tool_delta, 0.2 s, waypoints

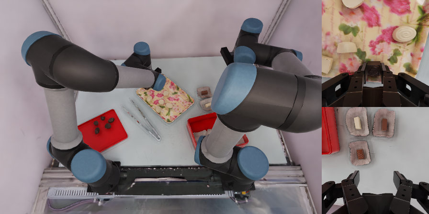R 332 788 652, 0 100 0, -19 0 98, 60. L -119 930 704, -1 100 0, -65 -1 -76, 22. Camera 960, -4 86 51, 100 4 0

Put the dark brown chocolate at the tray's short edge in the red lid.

R499500500500500500501 L500500498501501500478
